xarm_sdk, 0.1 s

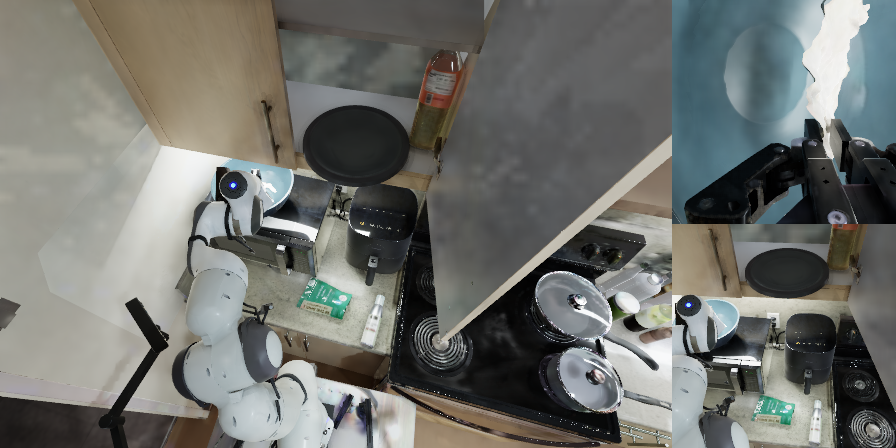R 643 302 400, 58 16 -80, 80 10 60, 14. Camera -28 -106 1320, 53 10 -84, 19 -98 0
arm.set_servo_cartesian([643.2, 302.0, 400.3, 143.3, -4.0, 99.8])
arm.set_gripper_position(135)

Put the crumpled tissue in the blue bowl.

arm.set_servo_cartesian([657.9, 303.7, 376.4, 147.2, -3.6, 99.0])
arm.set_gripper_position(0)
